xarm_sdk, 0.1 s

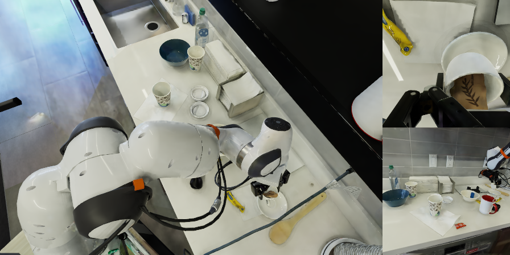R 525 -383 93, -18 -35 -92, 88 -47 0, 64. Camera 224 -262 927, 34 29 -89, 65 -76 0
arm.set_servo_cartesian([524.9, -382.6, 93.5, 179.8, 23.5, 61.9])
arm.set_gripper_position(644)

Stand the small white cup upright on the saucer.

arm.set_servo_cartesian([533.7, -408.4, 80.8, 180.2, 22.9, 60.7])
arm.set_gripper_position(239)
